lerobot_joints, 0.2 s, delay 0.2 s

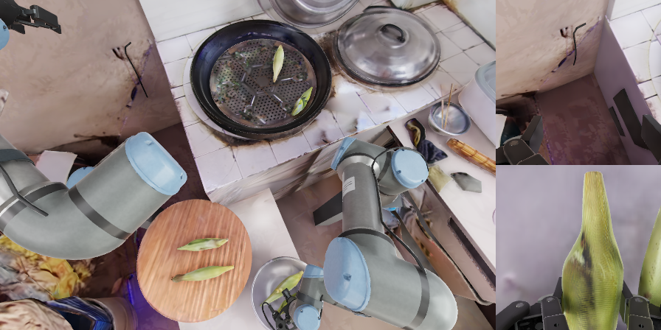R joints 66 -149 -115 -6 90 34, -403 -150 52, 0 0 -100, 86 52 0, 47. L joints -46 -53 -111 -84 70 41, 373 525 748, 50 0 -87, -3 -100 -2, 88. Camera -230 20 1221, 36 -2 -93, -7 -100 0
{"right_j1.pos": 65.8, "right_j2.pos": -149.0, "right_j3.pos": -115.3, "right_j4.pos": -5.6, "right_j5.pos": 90.2, "right_j6.pos": 33.8, "right_grip.pos": 53, "left_j1.pos": -46.0, "left_j2.pos": -52.6, "left_j3.pos": -110.6, "left_j4.pos": -84.1, "left_j5.pos": 70.0, "left_j6.pos": 40.9, "left_grip.pos": 100}

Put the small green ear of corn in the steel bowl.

{"right_j1.pos": 65.8, "right_j2.pos": -149.9, "right_j3.pos": -114.9, "right_j4.pos": -5.1, "right_j5.pos": 90.2, "right_j6.pos": 33.8, "right_grip.pos": 71, "left_j1.pos": -46.0, "left_j2.pos": -52.6, "left_j3.pos": -110.6, "left_j4.pos": -84.1, "left_j5.pos": 70.0, "left_j6.pos": 40.9, "left_grip.pos": 100}
